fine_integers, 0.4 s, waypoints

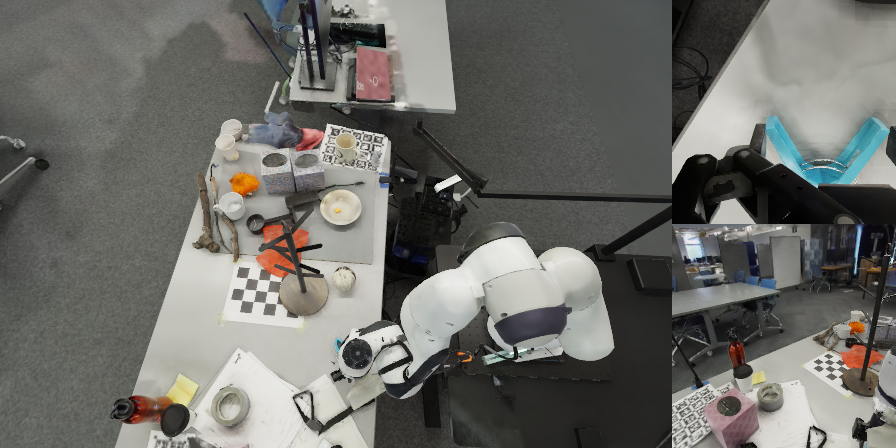R 492 129 13, 0 0 -100, 86 52 0, 85. Camera 538 254 1244, 2 -46 -89, -100 -4 0
49178,12856,1315,-15436,-27333,65,8513

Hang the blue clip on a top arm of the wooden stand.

49016,12823,1550,-15405,-27376,45,2474
